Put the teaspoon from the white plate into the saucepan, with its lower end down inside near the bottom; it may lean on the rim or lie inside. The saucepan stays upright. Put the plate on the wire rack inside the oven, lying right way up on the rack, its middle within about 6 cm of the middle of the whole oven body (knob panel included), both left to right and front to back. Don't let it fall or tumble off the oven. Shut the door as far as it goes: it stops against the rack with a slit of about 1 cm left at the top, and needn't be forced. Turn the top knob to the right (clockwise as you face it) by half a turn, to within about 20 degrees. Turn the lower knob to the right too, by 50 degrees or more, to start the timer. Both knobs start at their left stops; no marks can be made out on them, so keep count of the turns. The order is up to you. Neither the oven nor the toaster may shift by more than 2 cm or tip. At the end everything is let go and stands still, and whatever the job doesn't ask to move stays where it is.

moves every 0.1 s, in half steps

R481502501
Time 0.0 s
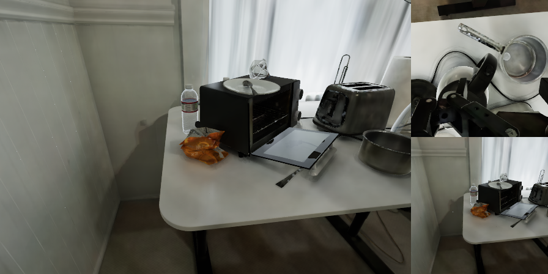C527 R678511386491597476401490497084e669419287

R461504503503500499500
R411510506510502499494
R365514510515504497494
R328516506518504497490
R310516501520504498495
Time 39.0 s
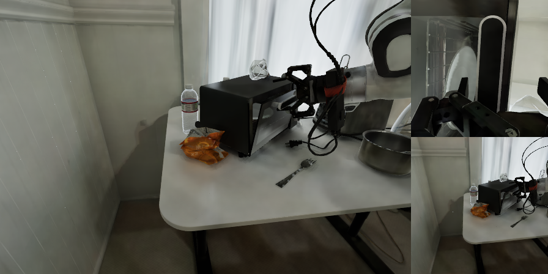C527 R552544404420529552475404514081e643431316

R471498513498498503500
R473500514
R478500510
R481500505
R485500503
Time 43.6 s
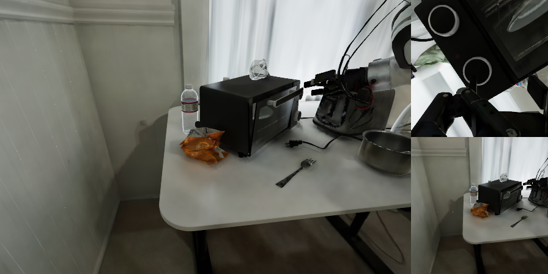C527 R592546432433537564428447455061e649432321

R528516516514502483500
R527516513513502482500
R525516512513502482500
R525516512512502484500
R526516511512502484500
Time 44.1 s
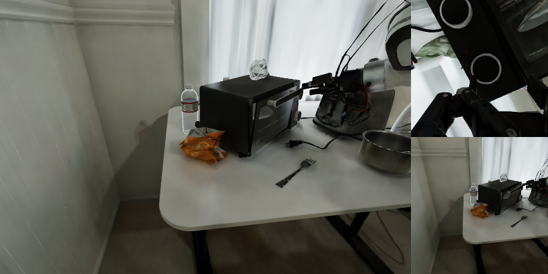C527 R592548437435536566425457450061e648434323

R528514504508502486500
R528512500506502490500
R525510496504502493500
R526508494504504493500
R525506493503504495500
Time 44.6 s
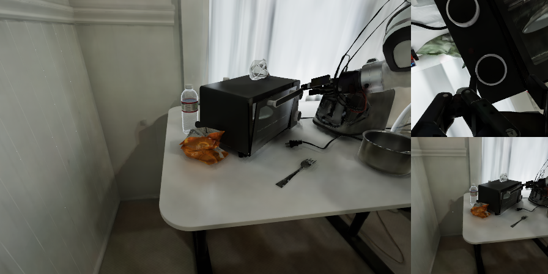C527 R593549438435537567424460449061e648435324

R526506492503504495500
R522506490
R516504488
R509500489
R503496490
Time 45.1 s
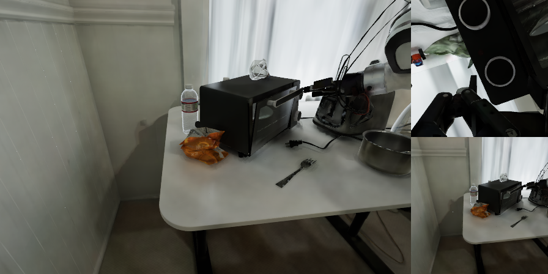C527 R596551438437538568422462449061e648435324

R500492493
R500490496
R499488497
R501490498
R501494498
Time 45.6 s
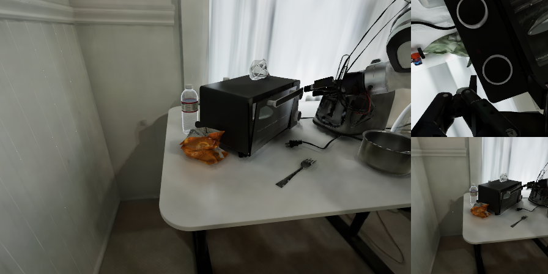C527 R596550437437537568422462449061e648434323

hold
hold
hold
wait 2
R491510511504500505500
R486516517508500509500
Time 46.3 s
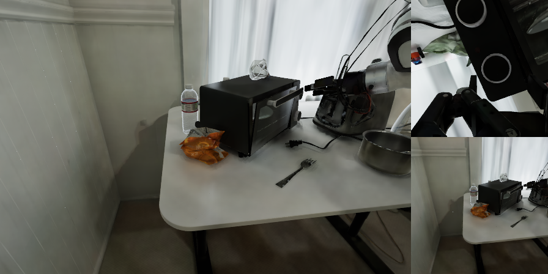C527 R595549437437536569423462449061e648434323

R481522521514498512500
R482530522513498510500
R490532522509500508500
R491526523509500508500
R489520526511500509500
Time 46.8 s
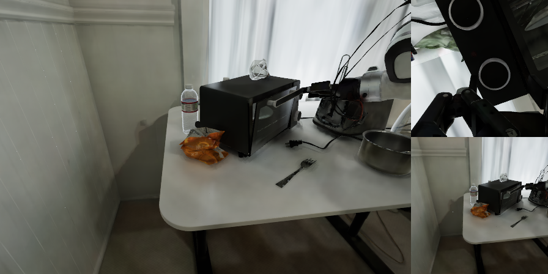C527 R593551438434528570426460446061e646437327

R487516530515500511500
R488518532515500511500
R489520531513500510500
R494520527508500507500
R496516523504502505500
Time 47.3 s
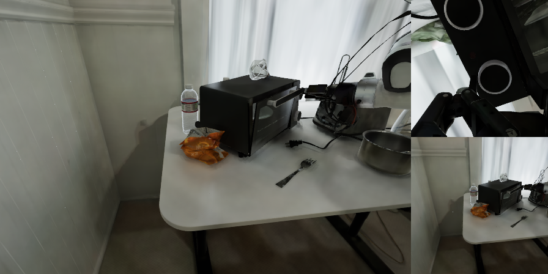C527 R591552440433519572428460443061e645440330

R497512521
R498510520
R497510517
R497512517
R496512514
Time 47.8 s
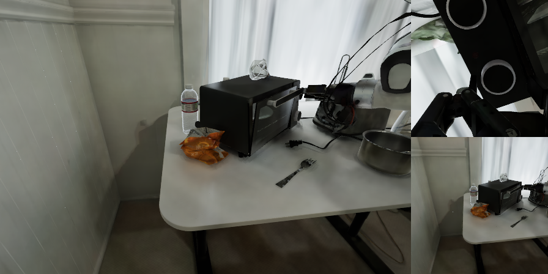C527 R591552442433518572428460444061e645441331

R497510510
R497508505
hold
hold
R501496498
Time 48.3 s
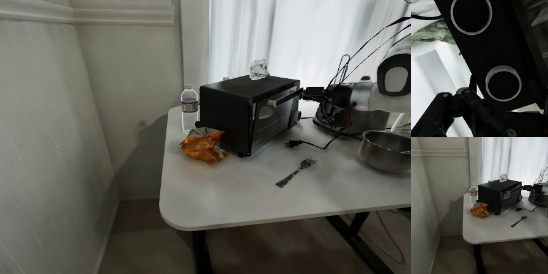C527 R590554443433518572428459444061e645443333

R501494498
R501496498
R502496497
R502496497
R502496497
R502496497
R502496497
R502496497500500500460
R502496497500500500460
R502496497500500500460
R502498497500500500460
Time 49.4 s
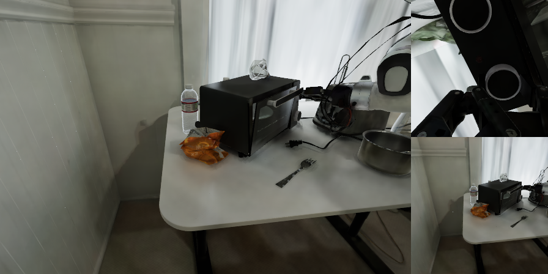C527 R590554443433517572428460443043e645443333

R502498497500500500460
R502498497500500500460
R502498497500500500460
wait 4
R502498497488502514490
R502498497475506527490
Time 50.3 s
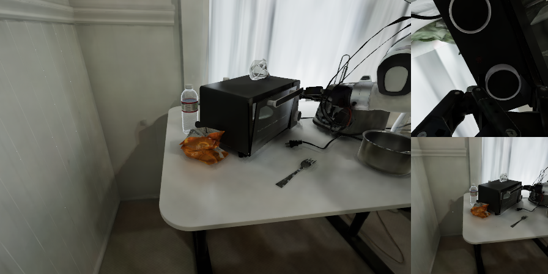C527 R590554443433517572429457445043e645443333

R502498497455512550490
R502498497440514564490
R501498498426518580490
R501498498417520588490
R501498498412520592490
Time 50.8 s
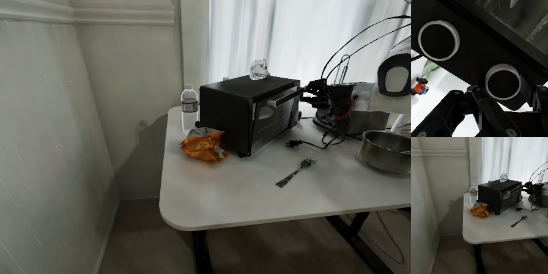C527 R591554443434517573448419472043e648443334

R500498500411520594490
R500498500410520596490
R500498500410520596490
R500498500409520597490
R499498502411520598490
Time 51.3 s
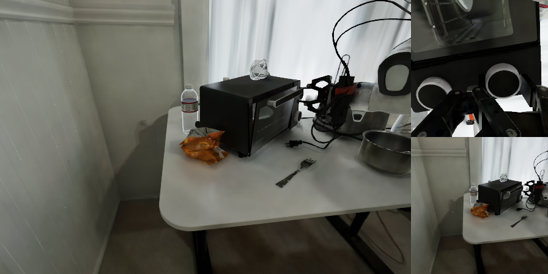C527 R591554442434518573510406531042e653443335

R499498502411520598490
R499496502410520600490e541506512
R498496503410520600490e543508513
R497496505410520603490
R496496507410522603490
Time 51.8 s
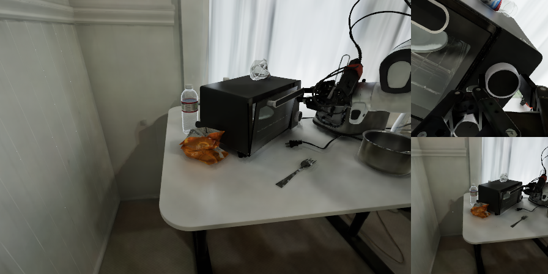C527 R591554442434519573557449565042e659443336

R495496509410522603490
R495496509416522597490
R495496509419520592490
R494496510432516578490
R496496511443514566490
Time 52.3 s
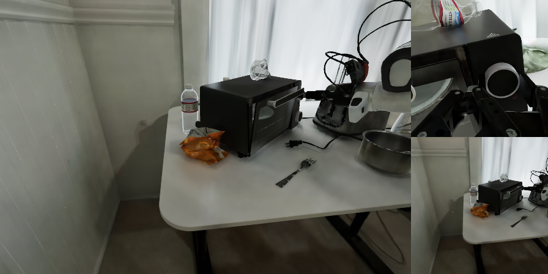C527 R591554441434519572574525562042e664444337

R495496513461510547490
R495496513476506530490
R495496513486504520490
R495496513490502513490
R495496513493502512490
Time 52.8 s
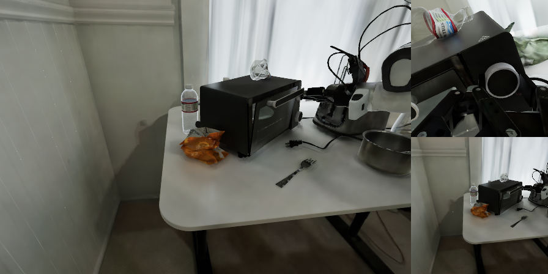C527 R591554441434518572572541556042e666444337

R495496513494500510490
R495496513495500509490
R495496513497500505490
R495496513
R495496513
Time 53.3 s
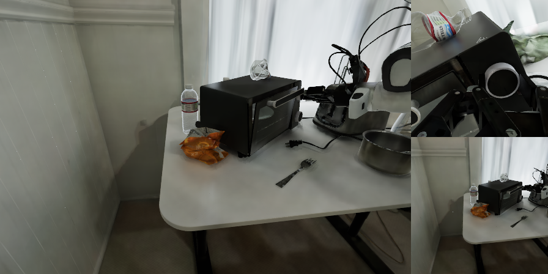C527 R591554441433518572571545554042e666444337

R495496513
R495496513
R495496513
R499498506502500501517
R501498498502500501517
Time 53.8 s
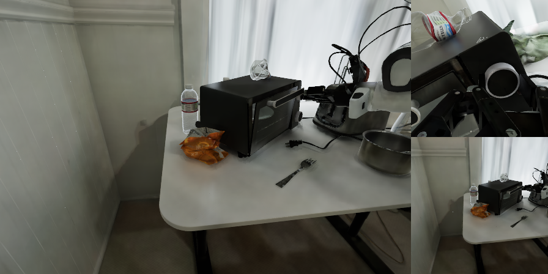C527 R591554441433519572571545554042e666444337

R502498497502500501517
R504502493502500501511
R515508470506496485500
R527508449513492470500
R534508437518490457500
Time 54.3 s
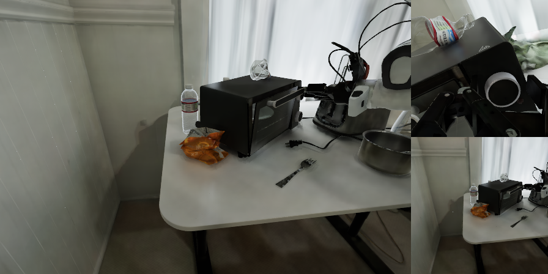C527 R591551442433517572571542557059e667444337

R540506426517488450500
R540508426518488446500
R536512431519486444500
R529520438519486444500
R520530445517486443500
